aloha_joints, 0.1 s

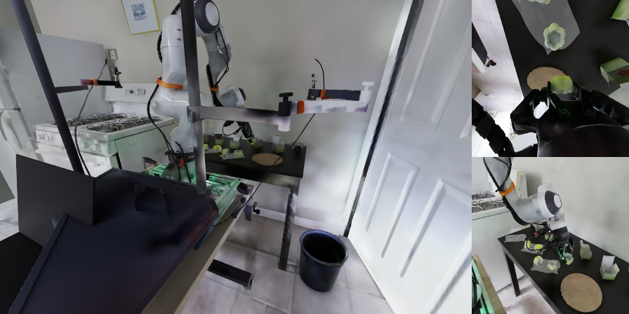R joints 6 5 -21 -147 -53 152 115, 439 -162 106, 5 -43 -90, 99 15 -2, 51. Camera -618 -512 446, 85 37 -38, 40 -92 0
[0.105, 0.093, -0.359, -2.565, -0.928, 2.646, 2.000, 0.61]

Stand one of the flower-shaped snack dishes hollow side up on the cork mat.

[0.115, 0.319, -0.421, -2.379, -1.145, 2.557, 2.323, 0.13]
